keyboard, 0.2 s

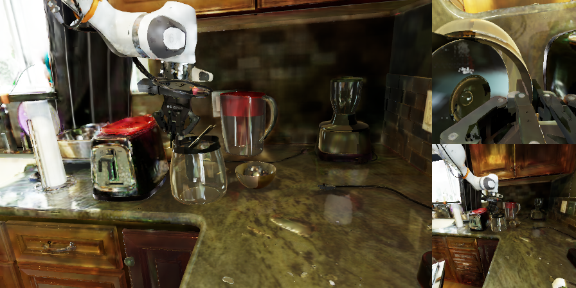R -123 208 754, -13 99 2, -95 -13 29, 10. Camera 373, -2 28 96, 100 6 0

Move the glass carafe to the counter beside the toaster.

> a1 f6 w1 x10
